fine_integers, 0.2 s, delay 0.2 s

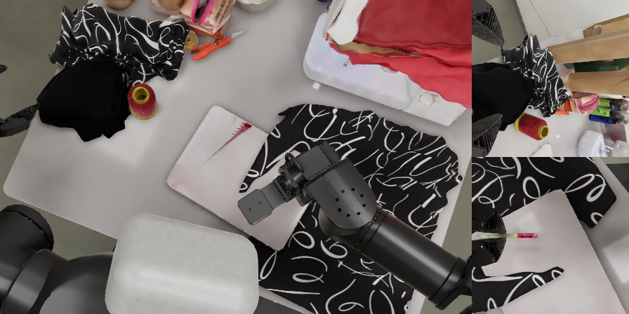R 334 -85 69, -1 0 -100, 50 87 0, 5. L 265 456 166, 75 -28 -59, -35 -94 -1, 92. Camera 138 -53 1303, 16 8 -98, 46 -89 0
33379,-8542,6933,-8131,-30251,4,478,26460,45618,16561,26308,-4818,13301,9240

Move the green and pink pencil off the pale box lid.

36856,-19306,7078,-3521,-31243,24,0,26460,45618,16561,26308,-4818,13301,9240
